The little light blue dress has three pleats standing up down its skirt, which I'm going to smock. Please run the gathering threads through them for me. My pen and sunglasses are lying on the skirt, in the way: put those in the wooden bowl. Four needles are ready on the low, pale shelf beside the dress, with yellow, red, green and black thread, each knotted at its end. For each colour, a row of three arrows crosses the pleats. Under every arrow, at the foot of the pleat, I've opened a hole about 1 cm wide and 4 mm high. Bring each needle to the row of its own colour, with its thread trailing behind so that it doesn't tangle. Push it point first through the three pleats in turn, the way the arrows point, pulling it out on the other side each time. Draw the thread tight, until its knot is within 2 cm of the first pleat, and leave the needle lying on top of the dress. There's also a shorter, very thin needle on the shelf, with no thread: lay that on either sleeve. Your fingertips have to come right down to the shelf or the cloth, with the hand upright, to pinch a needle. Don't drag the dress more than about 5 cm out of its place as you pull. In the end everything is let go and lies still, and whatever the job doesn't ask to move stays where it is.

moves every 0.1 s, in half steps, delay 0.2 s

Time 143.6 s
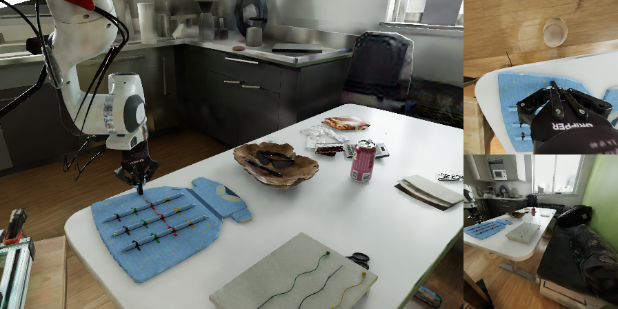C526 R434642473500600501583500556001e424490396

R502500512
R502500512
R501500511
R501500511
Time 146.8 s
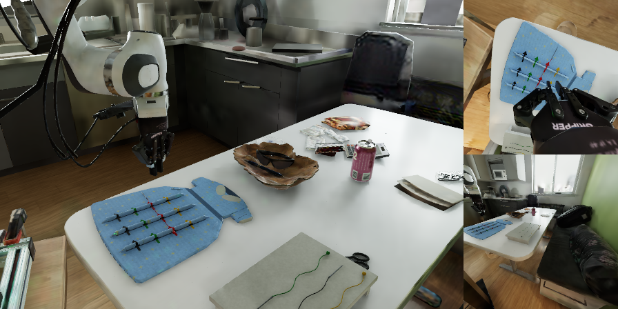C526 R453615455498600498550503586020e419473374

R540488428502474495500
R547488420503470494500
R537486434503478494500
R541488430503478494500
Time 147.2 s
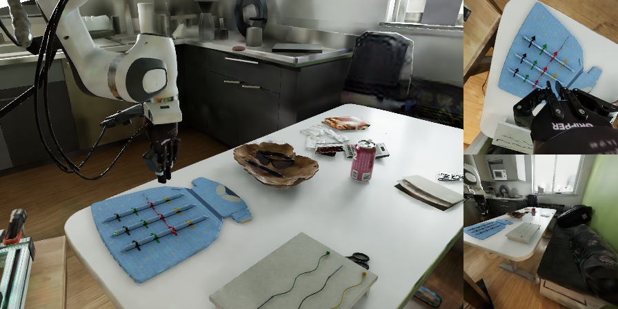C526 R460616446497600498538503592020e419472370

R543488424502474495500
R552488415502470495500
R540488431502478495500
R541488430503478494500
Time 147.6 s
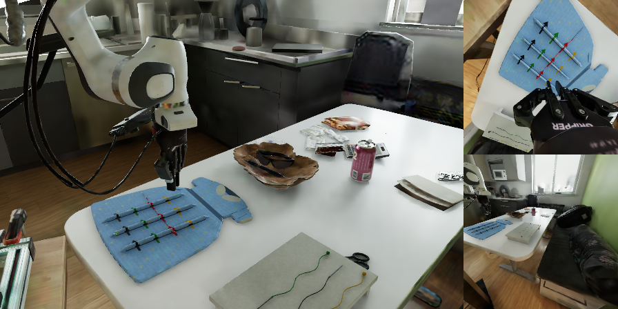C526 R467616437497600498526502597020e419471367

R542490427503474494500
R551490418502470495500
R540490431501478493500
R541488430501478493500
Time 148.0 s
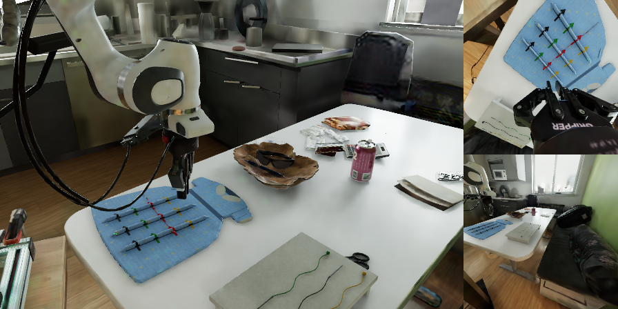C526 R474616428497600499513501599020e420470364

R542490427501474493500
R549490419502470495500
R539488433502478495500
R540490431502478495500
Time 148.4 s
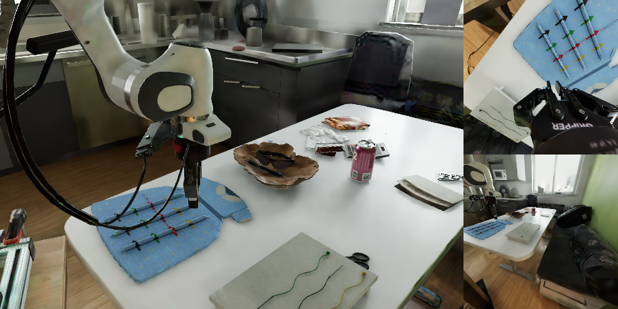C526 R481616419497600499499501600020e421470362

R543490429501474493500
R550492420501470493500
R538492436502478495500
R540492435502478495500
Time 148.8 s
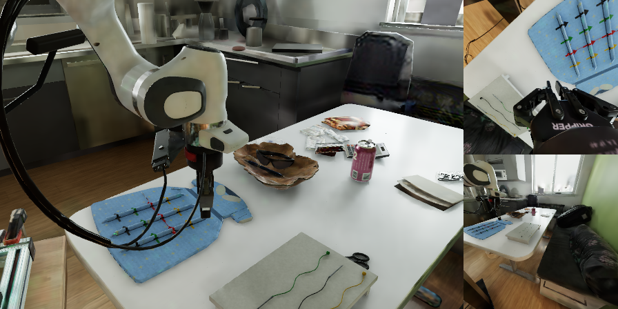C526 R488616410498600499486500599020e422470359

R544494435500474496500
R553494426500470496500
R544496442500478496500
R547498440500478496500
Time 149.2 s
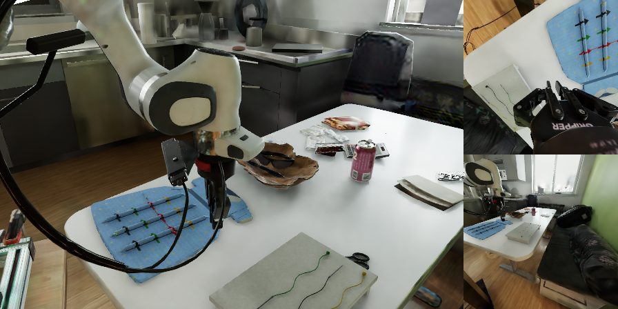C526 R495616400498600499473500596020e424470357

R551500438501474497500
R559502429501470497500
R547502445501478497500
R550504441499476498500
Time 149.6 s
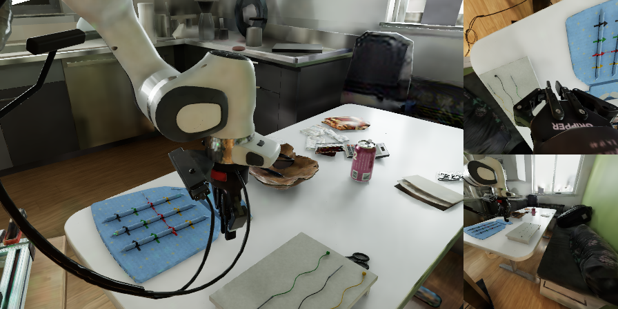C526 R501616391499600500461500592020e425470354

R552504440499474498500
R556502435499472498500
R546500443499478498500
R541500446497480499500e518508490
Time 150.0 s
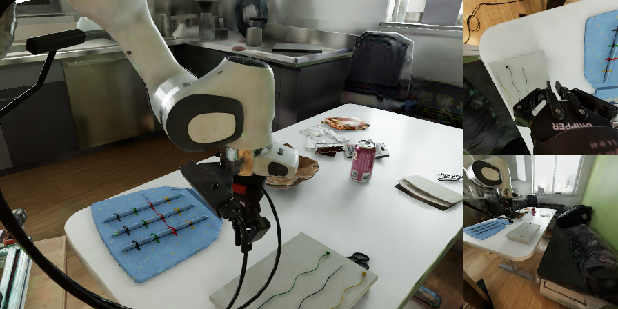C526 R508616383500600500450500586020e429471352

R536500453497480499500e515508494
R533500459497482499500
R527498470498484501500
R523498476500488500500
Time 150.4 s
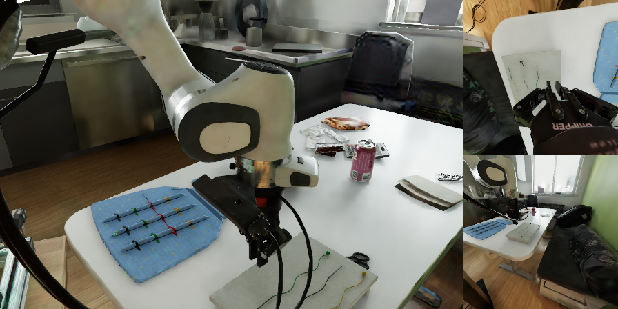C526 R515617374500600500441500581020e432473350

R519498481500490500500
R516498480500492500500
R515498478500494500500
R515496478500494500500
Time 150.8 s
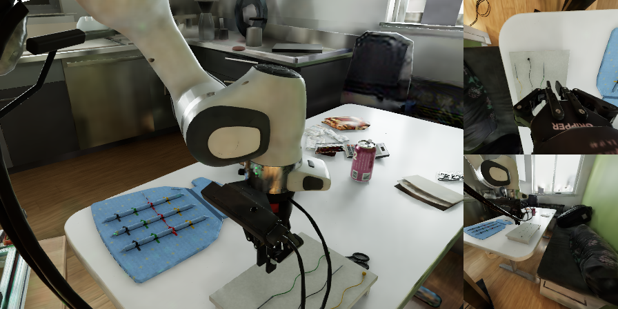C526 R518617371500600500435500576020e434474349

R515496478
R511496483
R508496486
R504496491
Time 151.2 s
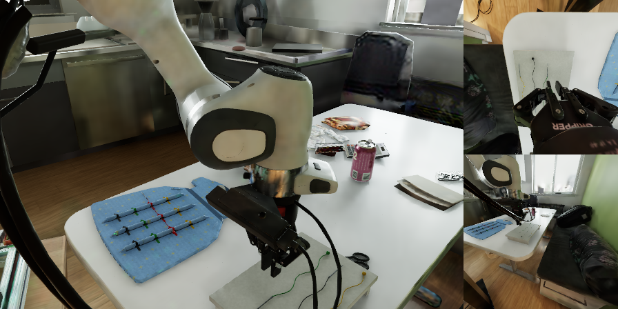C526 R519617369500600500433500574020e434474348

R503496494
R503496494
R503496494
R503496494
R502496495
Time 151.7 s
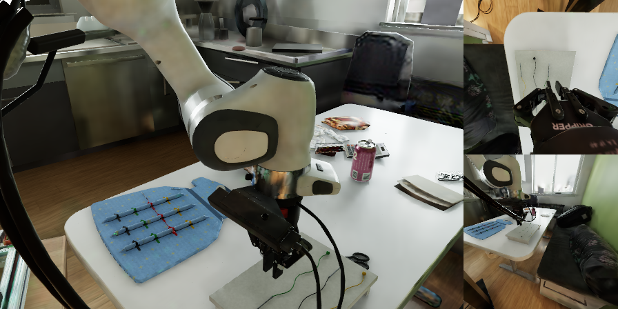C526 R520617368500600500433500574020e435474348

hold
hold
hold
hold
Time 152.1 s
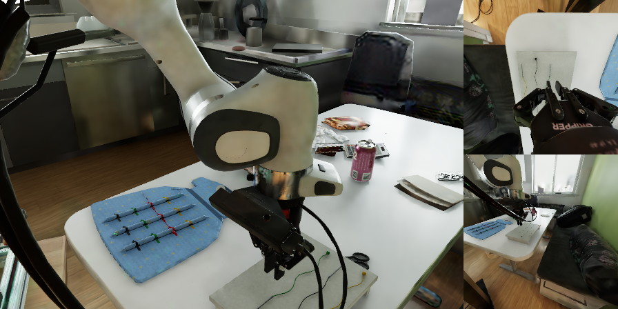C526 R521617367500600500433500574020e435474348

hold
hold
hold
hold
R497522499497498499500
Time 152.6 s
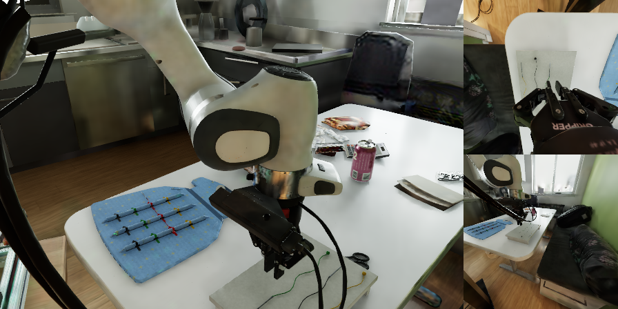C526 R520617368500600500433500574020e435475347

R497540499
R498554501
R501548502
R505548502
R509542500
R511538499
